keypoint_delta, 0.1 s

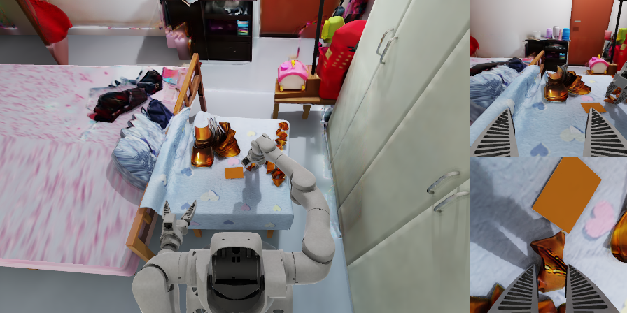R 79 1357 853, -4 96 28, -59 -25 77, 47. L -270 1139 516, 2 35 94, 100 -2 -1, 119. Camera 1381, -2 83 56, 100 2 0

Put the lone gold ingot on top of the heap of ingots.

R500501500498499503503501496
